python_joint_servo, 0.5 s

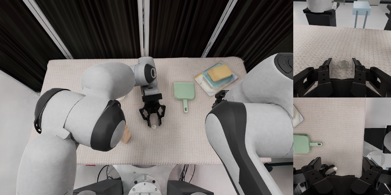R joints 1 -41 -1 -153 0 111 45, 325 -250 312, -1 1 -100, -100 -1 1, 85. L joints -19 52 -6 -91 -25 90 113, 381 -50 21, -85 -16 -51, -18 98 0, 41. Camera 175 -12 873, 38 1 -93, 2 -100 0
right.servo_j([0.013, -0.724, -0.016, -2.677, -0.005, 1.943, 0.777])
right.gripper.move(0.085)
left.servo_j([-0.329, 0.900, -0.098, -1.590, -0.435, 1.564, 1.970])
left.gripper.move(0.041)

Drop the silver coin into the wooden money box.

left.servo_j([-0.326, 0.885, -0.097, -1.610, -0.438, 1.560, 1.970])
